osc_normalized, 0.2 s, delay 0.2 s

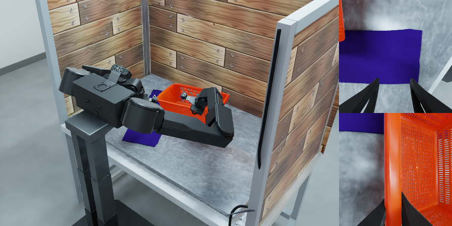R 501 -99 148, 21 49 -85, 90 24 36, 14. L 308 96 154, 15 -13 -98, -93 -36 -9, 49. Camera -787 -993 1208, 64 53 -56, 64 -77 0

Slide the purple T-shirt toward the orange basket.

[0.004, 0.014, 0.005, 0.012, -0.027, 0.011, 1.00, -0.073, -0.005, -0.115, 0.051, 0.052, 0.020, 0.00]
